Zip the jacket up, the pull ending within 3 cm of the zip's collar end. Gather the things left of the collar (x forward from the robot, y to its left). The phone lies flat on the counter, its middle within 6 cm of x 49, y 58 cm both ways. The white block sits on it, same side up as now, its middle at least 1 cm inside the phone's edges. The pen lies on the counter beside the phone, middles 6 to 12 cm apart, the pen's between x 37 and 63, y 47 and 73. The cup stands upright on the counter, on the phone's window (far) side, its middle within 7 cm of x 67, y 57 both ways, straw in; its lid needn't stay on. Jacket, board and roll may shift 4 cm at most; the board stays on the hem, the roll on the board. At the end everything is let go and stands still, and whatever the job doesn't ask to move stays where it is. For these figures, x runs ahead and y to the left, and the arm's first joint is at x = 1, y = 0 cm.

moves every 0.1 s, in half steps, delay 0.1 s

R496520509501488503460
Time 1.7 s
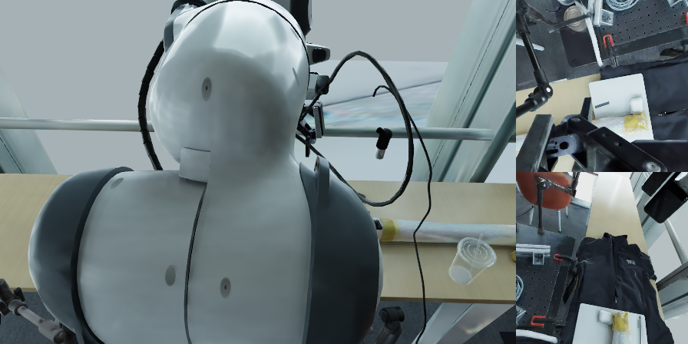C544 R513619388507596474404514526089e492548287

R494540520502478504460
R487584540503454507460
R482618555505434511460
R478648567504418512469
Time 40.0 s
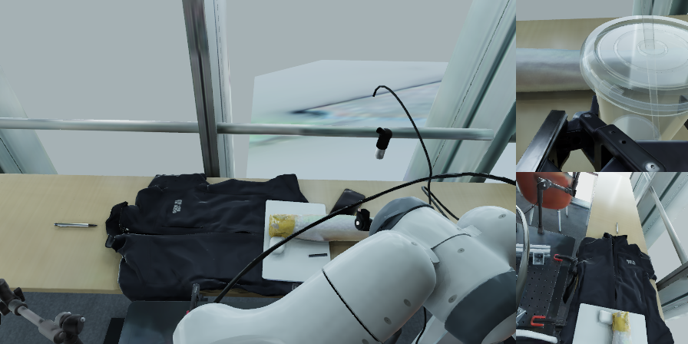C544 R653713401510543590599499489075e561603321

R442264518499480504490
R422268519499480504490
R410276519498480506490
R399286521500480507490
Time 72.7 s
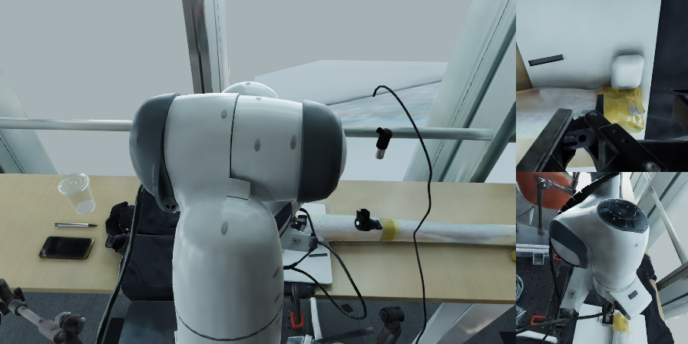C544 R514707409503596527401500513068e495558326

hold
hold
hold
hold
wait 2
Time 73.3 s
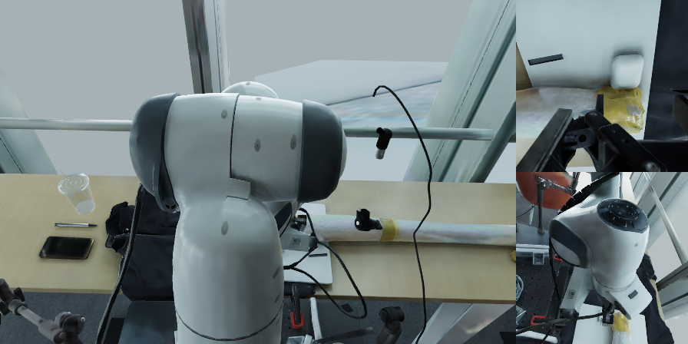C544 R514707409503596527401500512068e495558326

hold
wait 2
R498516503500502500500
R498536506500504500500
R500568514500506500500
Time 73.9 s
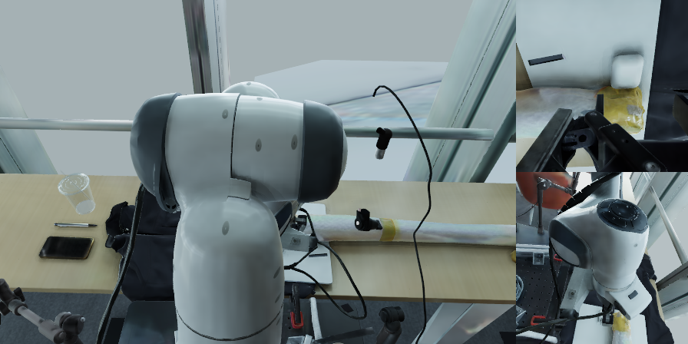C544 R514708409503596528401499513068e496559328

R504598522498508499500
R507610529498508499500
R507612532
R506596531
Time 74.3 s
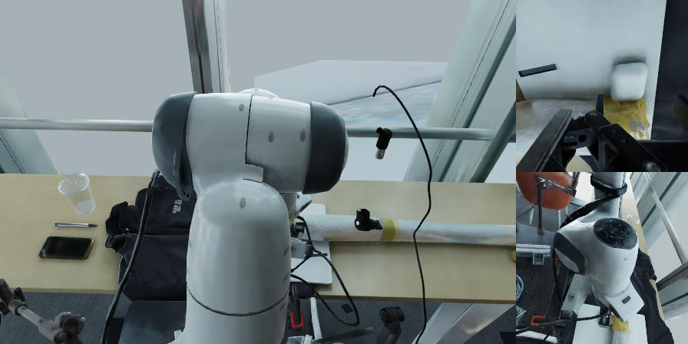C544 R514720410504596527401500516068e499565337

R505580528
R503558524
R503544521
R502532518
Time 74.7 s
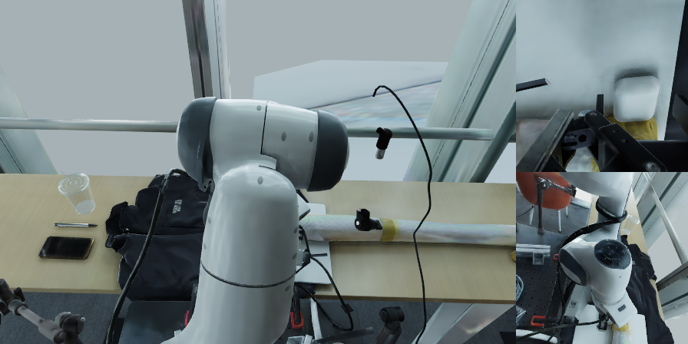C544 R515728413505596526402500518068e502572345

R502524516
R501518513
R500514510
R500510507
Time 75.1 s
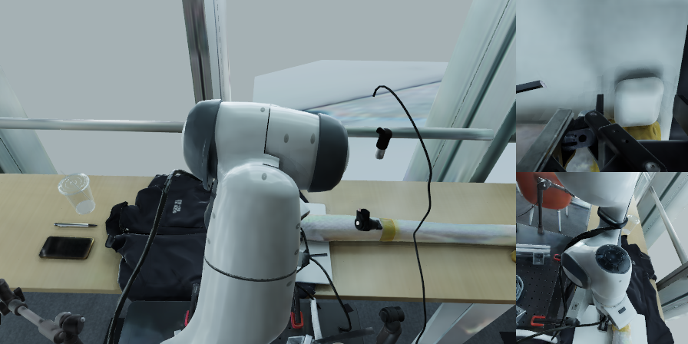C544 R515731414505596527402500518068e503575347

R499510504
R499508504
R501508503
R501506503500498500460
